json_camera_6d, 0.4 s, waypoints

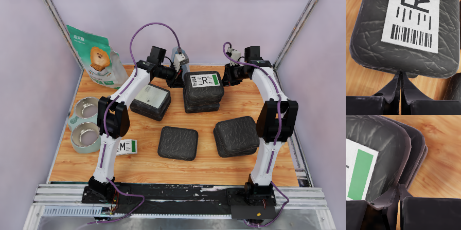R 241 -154 1019, -54 -3 84, 82 -24 52, 0. L 51 -144 994, 86 14 49, 27 69 -67, 0. Camera 947, -1 -51 -86
{"right": {"position": [0.241, -0.154, 1.019], "rotation": [-0.187, -0.969, -0.161, 0.819, -0.245, 0.519], "gripper": 0.000}, "left": {"position": [0.051, -0.144, 0.994], "rotation": [0.430, -0.709, -0.559, 0.269, 0.692, -0.670], "gripper": 0.000}}

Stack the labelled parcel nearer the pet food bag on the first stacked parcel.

{"right": {"position": [0.215, -0.150, 1.006], "rotation": [-0.180, -0.962, -0.205, 0.716, -0.271, 0.643], "gripper": 0.000}, "left": {"position": [0.068, -0.150, 0.999], "rotation": [0.411, -0.667, -0.622, 0.260, 0.740, -0.621], "gripper": 0.000}}
